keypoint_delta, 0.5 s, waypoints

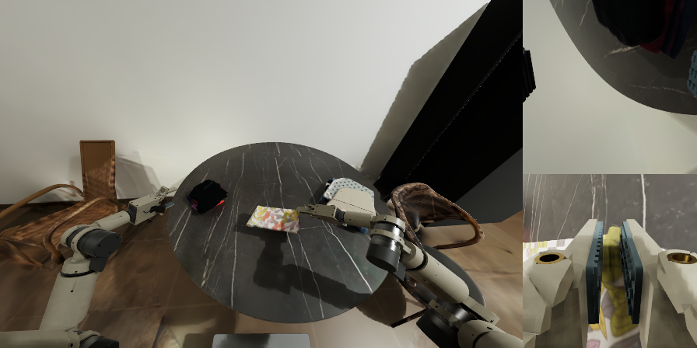R 175 525 410, -52 60 61, 76 65 1, 9. L -409 502 474, 25 43 87, -38 87 -32, 74. Base. Camera 650, 0 62 79, 100 0 0

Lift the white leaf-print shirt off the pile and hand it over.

R506506500516512502504498503 L500498500500504499502495502 B500500498
